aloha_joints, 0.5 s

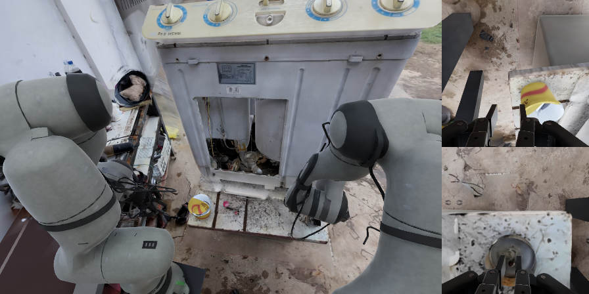R joints 6 39 4 -145 20 185 78, 399 -234 26, 0 0 -100, -100 -1 0, 17. L joints 15 11 25 -157 -52 138 -2, 262 414 155, 11 -49 -86, 99 3 11, 32. Camera -71 -36 967, 65 25 -72, 24 -96 -12
[0.258, 0.199, 0.435, -2.743, -0.901, 2.412, -0.041, 0.36, 0.112, 0.684, 0.062, -2.537, 0.356, 3.234, 1.355, 0.19]

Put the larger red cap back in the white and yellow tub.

[0.258, 0.199, 0.435, -2.743, -0.901, 2.412, -0.041, 0.37, 0.268, 0.575, 0.019, -2.566, 0.408, 3.152, 1.434, 0.19]
